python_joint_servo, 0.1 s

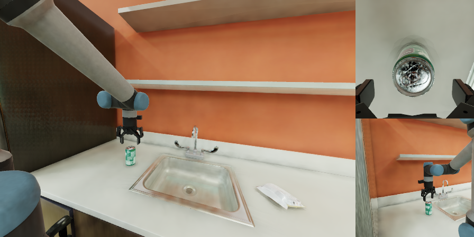R joints -186 -88 120 -123 -90 -22, 461 89 133, 0 0 -100, 28 -96 0, 85. Camera -63 -344 394, 95 28 -16, 29 -96 5
arm.servo_j([-3.239, -1.528, 2.094, -2.141, -1.574, -0.384])
arm.gripper.move(0.085)

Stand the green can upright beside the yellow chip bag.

arm.servo_j([-3.237, -1.473, 2.140, -2.241, -1.573, -0.383])
